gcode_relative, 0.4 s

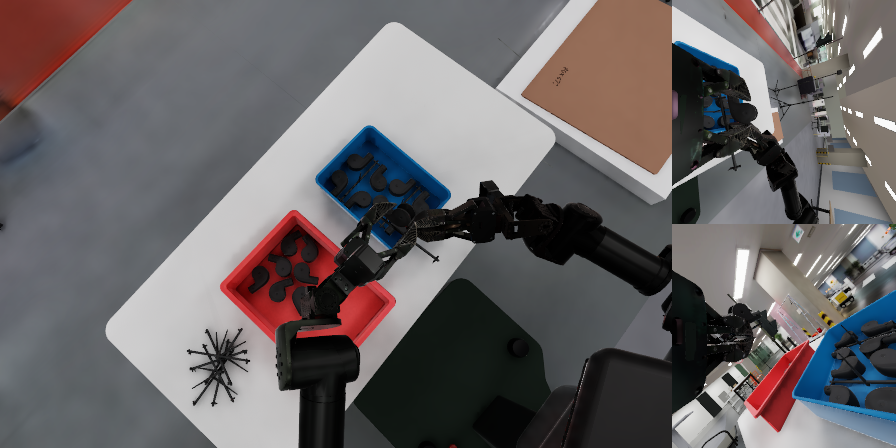R 422 -131 227, 68 72 -9, -55 43 -72, 3. L 450 -120 289, -1 -94 -33, -99 6 -14, 48. Camera 401 112 1098, 16 -16 -97, -75 -66 -2

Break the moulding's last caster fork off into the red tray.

T1 G91 G1 X0.0 Y0.0 Z0.0 A0.0 B0.0 C0.0 S0.0
T2 G91 G1 X0.3 Y0.5 Z0.4 A0.0 B0.0 C0.0 S27.8
